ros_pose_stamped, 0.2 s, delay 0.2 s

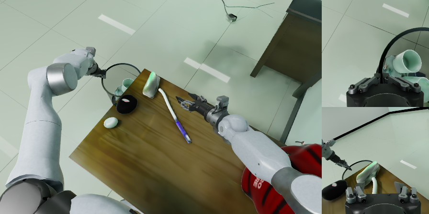R 608 156 120, 31 84 -44, 82 -47 -33, 70. L 567 643 -73, 33 8 -94, 41 -91 7, 5. Camera 132 -36 980, 38 25 -89, 55 -83 0
right_pose: {position: {x: 0.6077, y: 0.1563, z: 0.1197}, orientation: {x: -0.773, y: -0.350, z: -0.370, w: 0.379}}
right_gripper: {position: 0.0704}
left_pose: {position: {x: 0.5672, y: 0.6429, z: -0.0730}, orientation: {x: -0.962, y: -0.214, z: -0.172, w: 0.003}}
left_gripper: {position: 0.0052}

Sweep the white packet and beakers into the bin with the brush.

right_pose: {position: {x: 0.6294, y: 0.1141, z: 0.1541}, orientation: {x: -0.773, y: -0.348, z: -0.372, w: 0.377}}
right_gripper: {position: 0.0720}
left_pose: {position: {x: 0.5670, y: 0.6429, z: -0.0732}, orientation: {x: -0.962, y: -0.214, z: -0.173, w: 0.002}}
left_gripper: {position: 0.0000}
